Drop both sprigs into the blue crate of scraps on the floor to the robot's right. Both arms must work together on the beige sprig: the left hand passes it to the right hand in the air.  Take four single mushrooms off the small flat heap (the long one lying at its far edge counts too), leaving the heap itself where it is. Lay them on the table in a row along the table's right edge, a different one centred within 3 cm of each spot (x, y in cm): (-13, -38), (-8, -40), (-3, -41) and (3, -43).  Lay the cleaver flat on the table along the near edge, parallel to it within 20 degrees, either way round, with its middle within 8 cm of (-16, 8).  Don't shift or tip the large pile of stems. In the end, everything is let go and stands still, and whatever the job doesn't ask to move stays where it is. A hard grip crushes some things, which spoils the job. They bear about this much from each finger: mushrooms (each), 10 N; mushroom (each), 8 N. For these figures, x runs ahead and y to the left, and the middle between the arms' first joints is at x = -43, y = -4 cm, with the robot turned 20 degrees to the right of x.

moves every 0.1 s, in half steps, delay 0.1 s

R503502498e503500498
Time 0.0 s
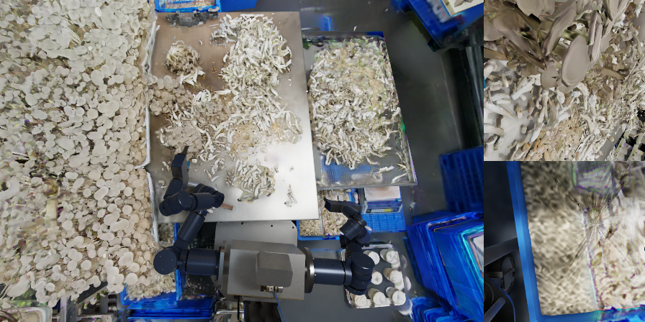C582 R639846243499596528600503493091e668824188 L440773295507565576507424564092e473777243

R514504493497506499500e512496492 L494498499
R527512483493514500500e520492484 L494498499
R545516474488520501500e532488473
R561520465486526500500e541482464
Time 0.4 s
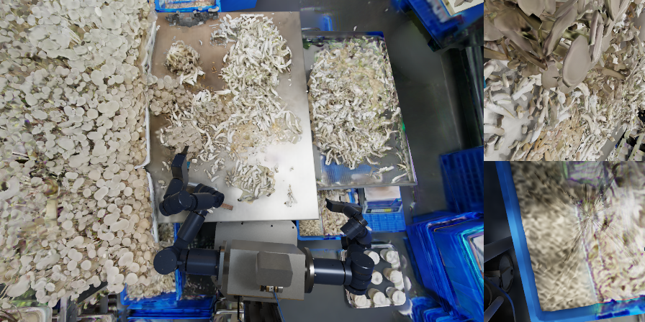C582 R644848239502597523599502483091e672823185 L439773295506565576507424564092e473777243

R574522456484532499500e549476454
R583520445483538497500e556468447
R592516436481544496500e560458442
R602508430479548495500e563448437
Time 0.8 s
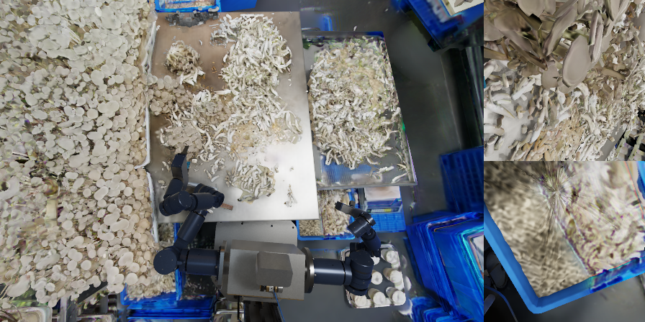C582 R661853228508599509589497455091e682816174 L439773295506565576507424564092e473777243

R609498422481554494500e564436431
R615486416482560491500e564422427
R615472413483562490500e560408429
R615456416486564487500e556396430
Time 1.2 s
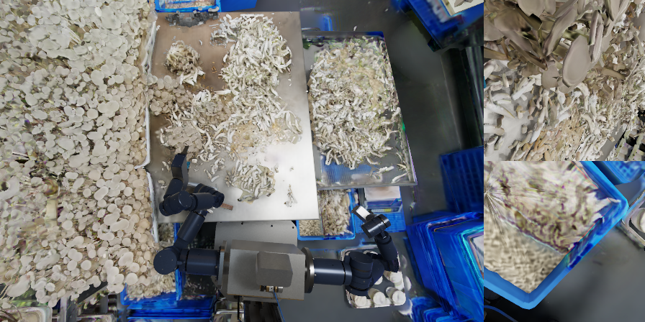C582 R685851211514599490561484422091e695801160 L439773295506565576507424564092e473777243

R612438420490568482500e549382437
R607420426492570478500e542368444
R596404439497568478500e533358456
R586386455503568476500e521348466
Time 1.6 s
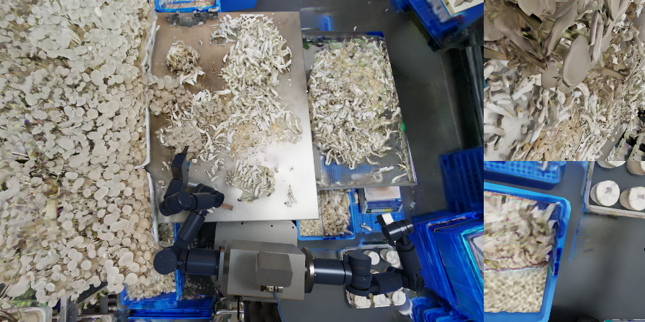C582 R707835195519595477510474404091e703775149 L439773295506565576507424564092e473777243

R571372473506566474500e509342482
R554364494510562472500e496338498
R537358518514558471500e482338513
R514358541518552473500e467342530
